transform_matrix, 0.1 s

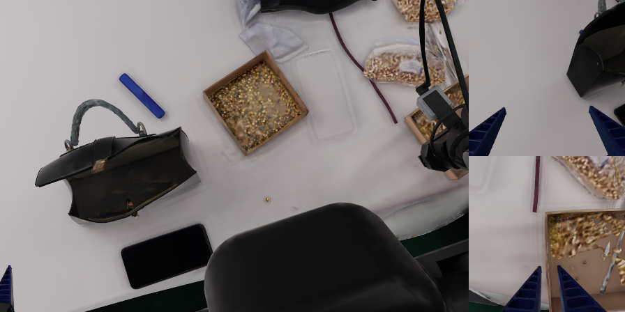R 208 -394 61, 25 1 -97, 28 -96 7, 21. L 240 408 198, 74 -33 -59, -40 -92 2, 103. Camera 140 18 1096, 15 -5 -99, -32 -95 0
right matrix: 0.926 0.281 0.252 0.208 0.288 -0.957 0.006 -0.394 0.243 0.067 -0.968 0.061; gripper: 0.021
left matrix: 0.543 -0.397 0.740 0.240 -0.221 -0.918 -0.330 0.408 0.810 0.016 -0.586 0.198; gripper: 0.103

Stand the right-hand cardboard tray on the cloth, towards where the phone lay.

right matrix: 0.927 0.279 0.251 0.209 0.286 -0.958 0.009 -0.392 0.243 0.064 -0.968 0.049; gripper: 0.019
